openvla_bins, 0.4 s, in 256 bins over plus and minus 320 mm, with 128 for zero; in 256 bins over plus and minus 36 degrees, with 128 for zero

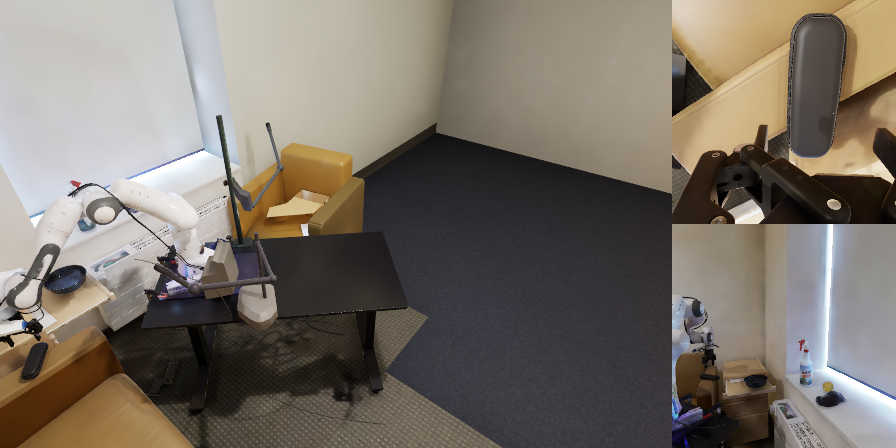R -1233 474 1593, 2 82 57, -95 19 -25, 90. Camera 1367, 0 -82 -57

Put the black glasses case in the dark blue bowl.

128 128 128 128 128 128 255
